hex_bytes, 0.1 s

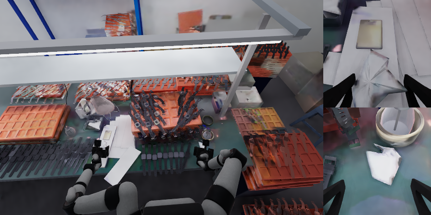R 292 1126 505, 13 65 75, 99 0 -16, 88. L -448 1125 524, 6 54 84, 100 0 -7, 64. Camera 1179, -1 78 63, 100 1 0

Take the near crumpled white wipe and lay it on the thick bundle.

7F780481F7FB80C82104C7EF7E881C800800800503
